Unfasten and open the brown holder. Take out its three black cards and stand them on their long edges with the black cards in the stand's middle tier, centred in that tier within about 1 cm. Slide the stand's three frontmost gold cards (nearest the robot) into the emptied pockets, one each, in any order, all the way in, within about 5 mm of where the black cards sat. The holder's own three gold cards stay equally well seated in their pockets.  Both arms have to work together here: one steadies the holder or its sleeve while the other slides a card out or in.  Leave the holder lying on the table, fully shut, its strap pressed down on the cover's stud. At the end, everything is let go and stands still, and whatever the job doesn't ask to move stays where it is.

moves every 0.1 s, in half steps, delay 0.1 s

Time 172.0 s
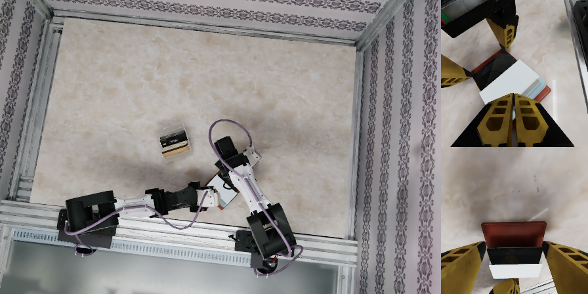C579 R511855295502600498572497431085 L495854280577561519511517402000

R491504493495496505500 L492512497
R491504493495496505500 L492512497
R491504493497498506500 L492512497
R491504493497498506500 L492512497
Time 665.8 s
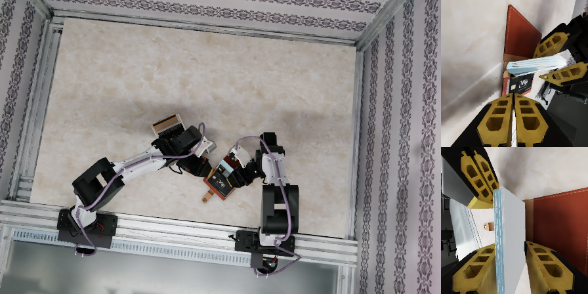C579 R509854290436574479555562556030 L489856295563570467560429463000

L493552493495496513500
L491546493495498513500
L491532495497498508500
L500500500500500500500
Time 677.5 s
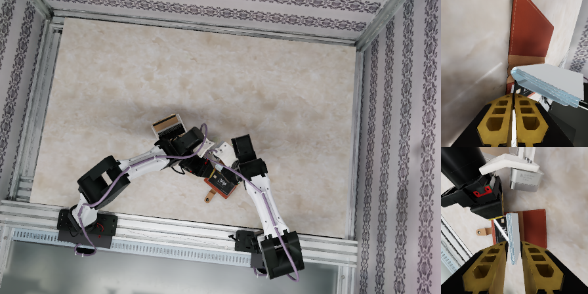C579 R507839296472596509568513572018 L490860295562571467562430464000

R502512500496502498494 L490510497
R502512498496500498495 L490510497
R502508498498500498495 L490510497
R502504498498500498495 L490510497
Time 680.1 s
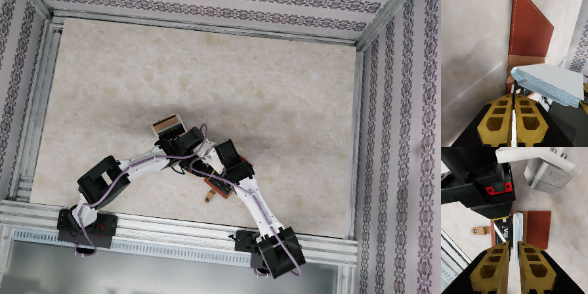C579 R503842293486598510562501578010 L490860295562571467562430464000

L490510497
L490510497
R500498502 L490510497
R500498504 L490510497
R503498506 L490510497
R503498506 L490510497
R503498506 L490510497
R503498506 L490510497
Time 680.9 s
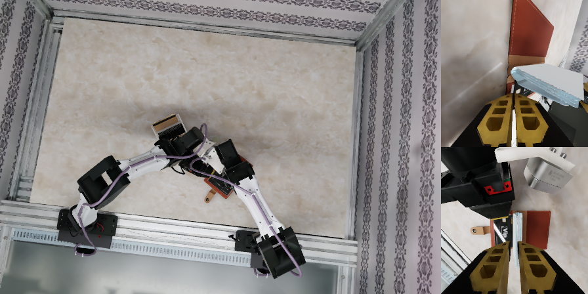C579 R503842293486598511562500578010 L490860295562571467562430464000

R503500506 L490510497
R503500506 L490510497
R501498506 L490510497
L490510497
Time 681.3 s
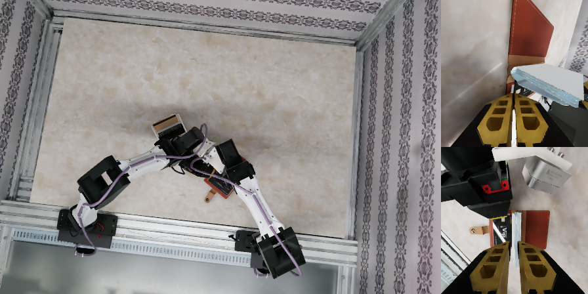C579 R504842294486598511562500579010 L490860295562571467562430464000

L490510497
R498498502 L490510497
R498498502 L490510497
L490510497
L490510497
L490510497
L490510497
R498500502 L490510497
R500504502 L490510497
R500506500 L490510497
R500508500 L490510497
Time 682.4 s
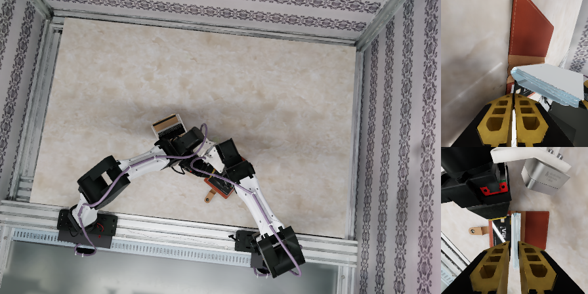C579 R503842294486598511562500579010 L490860295562571467562430464000

R502510498 L490510497
R502512496 L490510497
R503514494 L490510497
R503516492 L490510497
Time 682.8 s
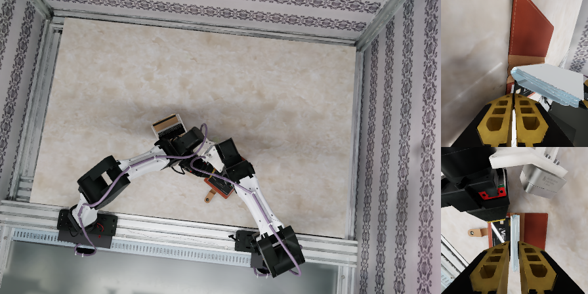C579 R503842295486598512562499579010 L490860295562571467562430464000

R505516489 L490510497
R505518489 L490510497
R507516487 L490510497
R507516487 L490510497
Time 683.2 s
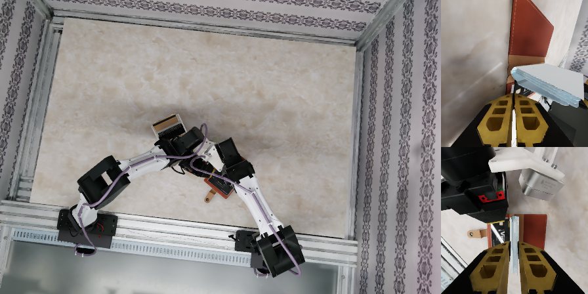C579 R503842296485598513562499579010 L490860295562571467562430464000

R507518487 L490510497
R507516487 L490510497
R507516487 L490510497
R500500500500500500500 L490510497
L490510497
R500498500 L490510497
R502496498 L490510497
R502494498 L490510497
R502494498 L490510497
R502492496 L490510497
R502490496 L490510497
R503488496 L490510497
R503486496 L490510497
R503484494 L490510497
R503484494 L490510497
R503486494 L490510497
R503488494 L490510497
R503490494498500500500 L490510497
R503492496 L490510497
R503492496 L490510497
R503494496498500498500 L490510497
R503496494 L490510497
R503498494 L490510497
R503498494 L490510497
R503496494 L490510497
R503498494 L490510497
R503496494 L490510497
R501498494 L490510497
R501498494 L490510497
R501498494 L490510497
R501498494 L490510497
R502498496 L490510497
L490510497
R500500500 L490510497
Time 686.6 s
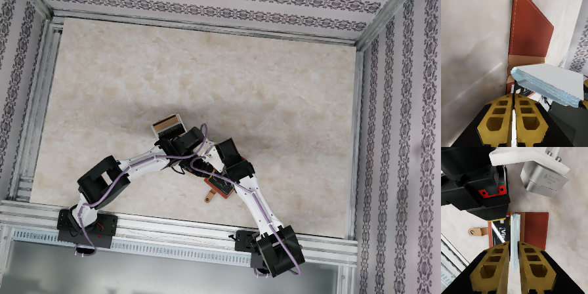C579 R503842294486598511562500579010 L490860295562571467562430464000

R500500500500500500500 L490510497
L490510497
L490510497
L490510497
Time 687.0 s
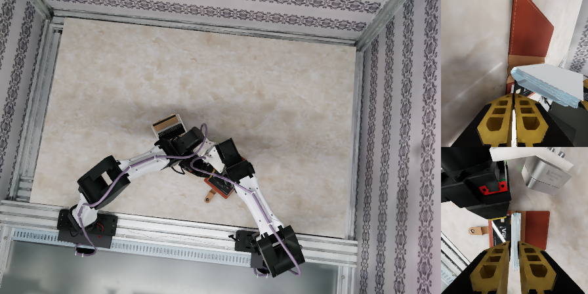C579 R504842294486599510562500579010 L490860295562571467562430464000

L490510497
L490510497
R502496502505500509500 L490510497
R506494499510500519500 L490510497
R510492497513502527500 L490510497
R505496489512498533500 L490510497
R493500495510496529500 L490510497
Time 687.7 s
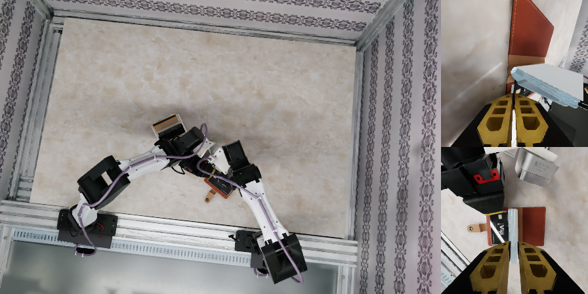C579 R507841293482597514564500577010 L490860295562571467562430464000

R486504500509494525500 L490510497
R482508500506492519500 L490510497
R484510500506494515500 L490510497
R486508502506494513500 L490510497
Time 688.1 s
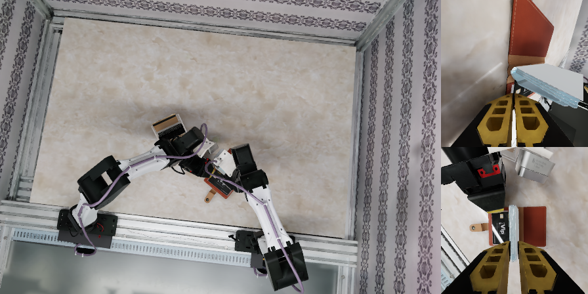C579 R508841292475596516564503577010 L490860295562571467562430464000

R486506504505496511500 L490510497
R486504504505496511500 L490510497
R486504502503496510500 L490510497
R488504501503496510500 L490510497
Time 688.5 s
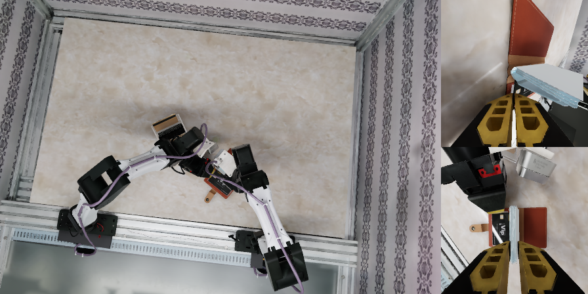C579 R508842292474595517563504577010 L490860295562571467562430464000

R488504501503498510500 L490510497
R490502501503498508500 L490510497
R492502503503498506500 L490510497
R496502502 L490510497
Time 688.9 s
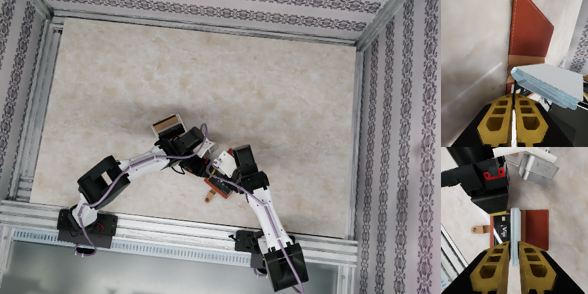C579 R507842292471594517562505578010 L490860295562571467562430464000

L490510497
L490510497
L490510497
L490510497
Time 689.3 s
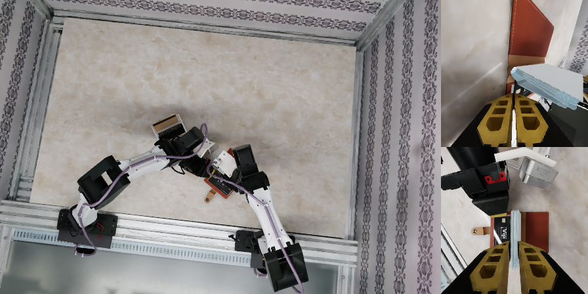C579 R506842293469593518562505578010 L490860295562571467562430464000

R500500498 L490510497
R500500496 L490510497
R498498496 L490510497
R497498494 L490510497
R498498496 L490510497
R500498496 L490510497
R500498496 L490510497
R500498496 L490510497
R500498496 L490510497
L490510497
L490510497
L490510497
L490510497
L490510497
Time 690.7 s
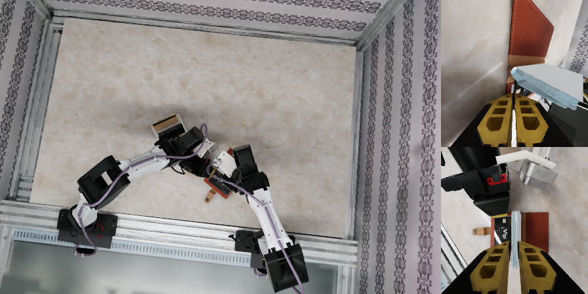C579 R506842293469593519562505578010 L490860295562571467562430464000

R502502498 L490510497
R504504498 L490510497
R504506500 L490510497
R502506500 L490510497
R502508500 L490510497
R504510500 L490510497
R504510500 L490510497
R502510500 L490510497
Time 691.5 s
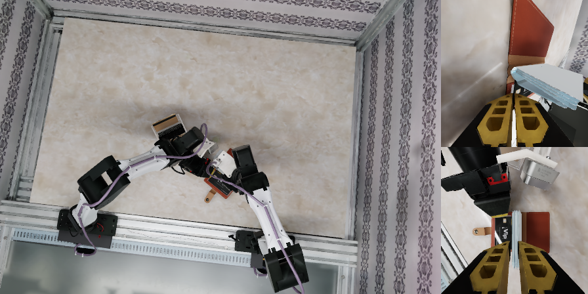C579 R506842292469593518562505578010 L490860295562571467562430464000

R502508502 L490510497
R502506502 L490510497
R502506502 L490510497
R502506502 L490510497
R502506502 L490510497
R502506502 L490510497
R502504502 L490510497
R502504502 L490510497
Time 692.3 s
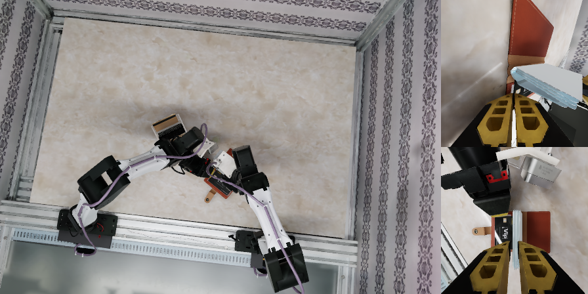C579 R506842292469593518562506578010 L490860295562571467561430464000

R504504503496500500500 L490510497
R505502507492500503500 L490510497
R507500509491500507500 L490510497
R505498509487500510500 L490510497
R501496508487496510500 L490512497499498506500
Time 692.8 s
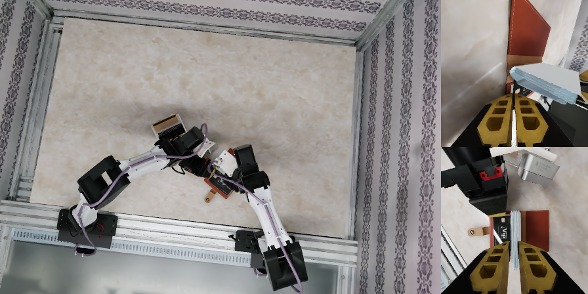C579 R507843293469593517563507577010 L490860295562571467561430464000

R501494506487496510500 L490512497
R501494506489496509500 L490512497
R501494508491496507500 L490512497
R503494508493496507500 L490512497
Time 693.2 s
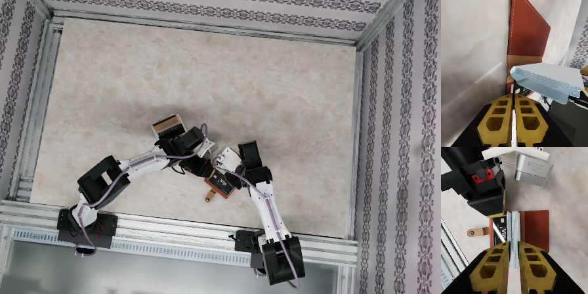C579 R508843294465593513563513576010 L490860295562571467561430464000

R503494510493496507500 L490512497
R505496511495496505500 L490512497499498506500
R505496511496496502500 L490512497
R505498511496496502500 L490512497
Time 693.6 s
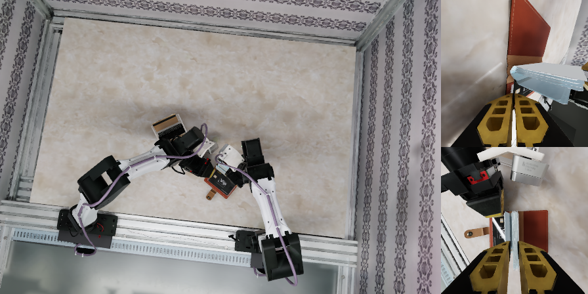C579 R509843295464593511563516576010 L490860295562571467561430464000

R505498511496496502500 L490512497
R505498509 L490512497
R503496508 L490512497
R500496504 L489512495
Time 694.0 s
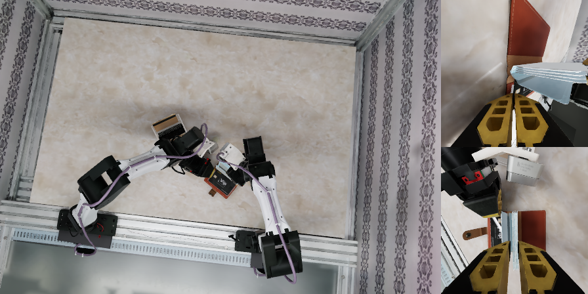C579 R509843296464592511563516576010 L490860295562571467561430464000

R500496504 L490512497
R501496506 L490512497
R501494506 L489512495
R501490508 L490512497
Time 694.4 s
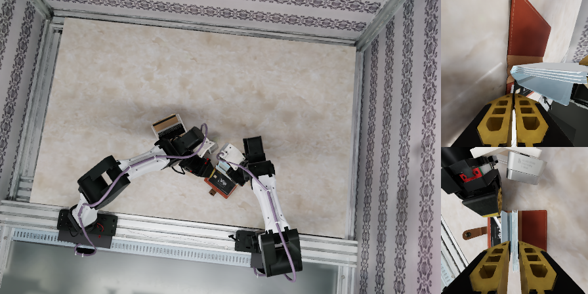C579 R509844296463593509562517577010 L490860295562571467561430464000

R499488508 L489512495
R499488508 L489510495
R499490508 L490510497
R499494506 L489512495
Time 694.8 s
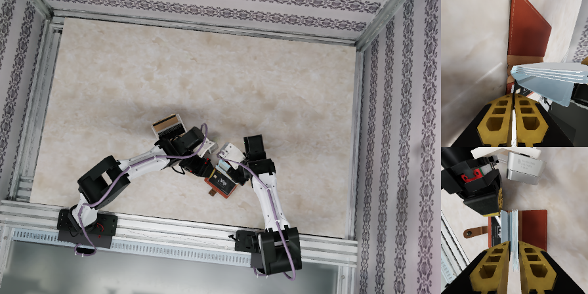C579 R510843296463593508561518577010 L490860295562571467561430464000

R498496504 L489510495
R498496504 L490512497
R498496504 L489512495
R498498504 L489510495
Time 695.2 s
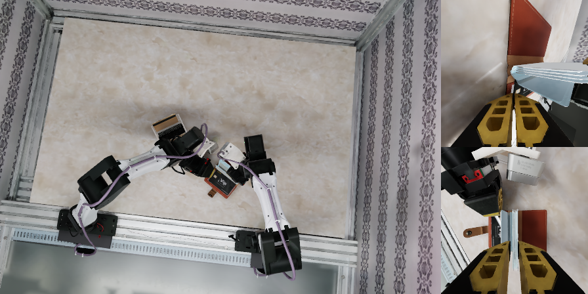C579 R510843296463593508561518577010 L490860295562571467561430464000

R498498504 L490512497
R498498504 L490512497
R498498504 L489512495
R498498504 L489510495
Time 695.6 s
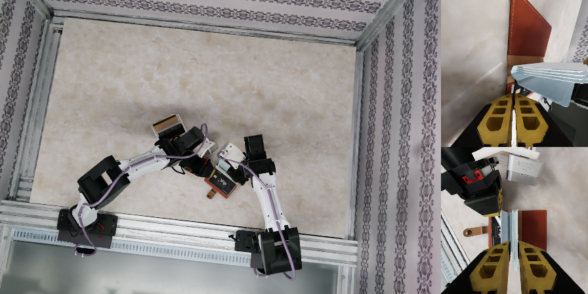C579 R510843296463593508561518577010 L490860295562571467561430464000

L489510495
L490510497
L489512495
L489512495
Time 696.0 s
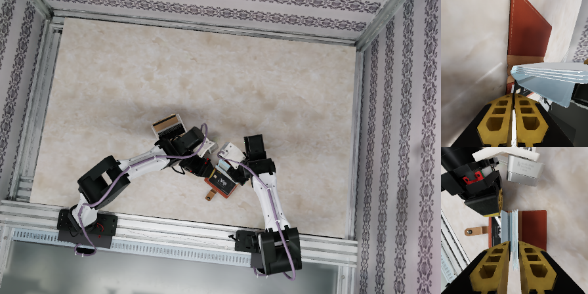C579 R509843296463592508561518577010 L490860295562571467561430464000

L489512495
L490510497
L490510497
L489510495
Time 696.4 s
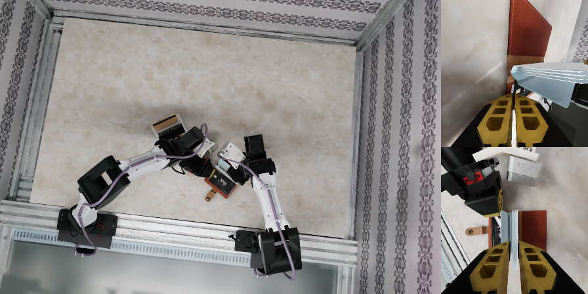C579 R509843296463592508561518577010 L490860295562571467561430464000

L489510495
R500496502506500497500 L489510495
R500492502507500495500 L489512495
R500486502511500493500 L489510495
R500484502515500490500 L489512495
R504486502513502490500 L490510497
R504494498507502491500 L490510497
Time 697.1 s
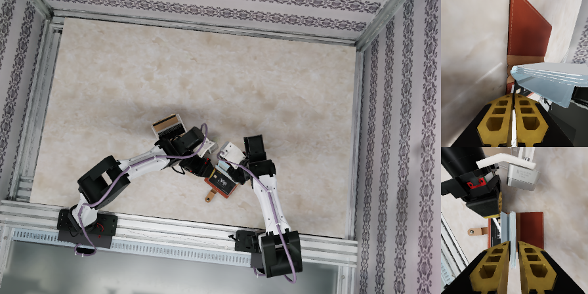C579 R509841298464592513562513578010 L490860295562571467561430464000

R503506488497500492500 L489510495
R502510482495500495500 L489510495
R502508482495500495500 L489510495
R502510482495500495500 L490510497
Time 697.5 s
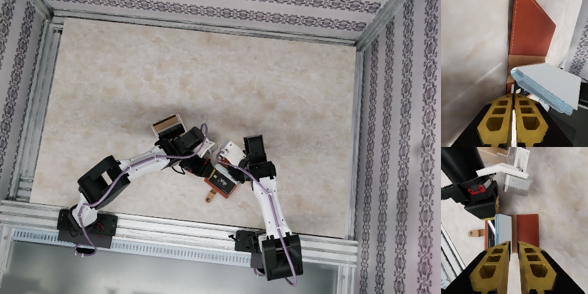C579 R510840299465592516562510578010 L490860295562571467562430464000

R502508482495500495500 L490510497
R502508484494500497500 L489510495
R504508483494500499500 L489510495
R504510483494500499500 L489510495
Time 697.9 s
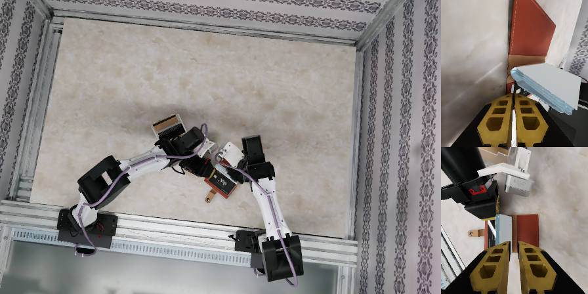C579 R509840299466592517562509578010 L490860295562571467562430464000

R504510483494500499500 L489510495
R503508488 L489510495
R501504492 L489510495
R501502494 L489510495
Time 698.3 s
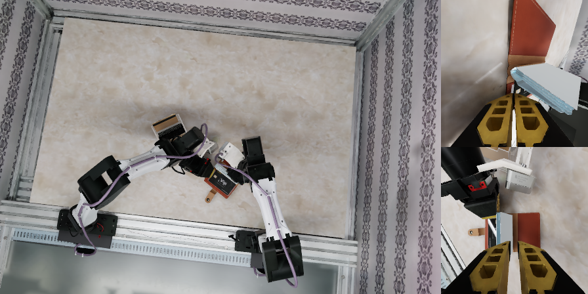C579 R510840298466593516562509578010 L490860295562571467562430464000

R502502496 L489510495
L489510495
L489510495
L489510495
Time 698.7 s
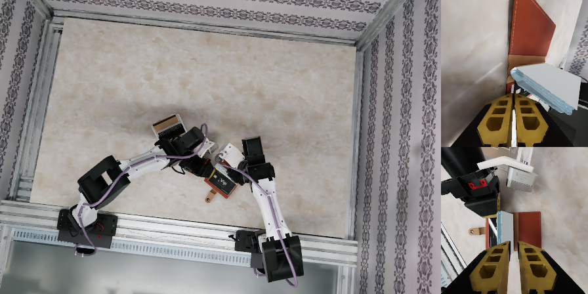C579 R510841297467593515562510578010 L490860295562571467562430464000

R502500504506500497519 L489510495
R507500509511500495519 L489510495
R510498515517500492510 L489510495
R509496521523500489500 L489510495
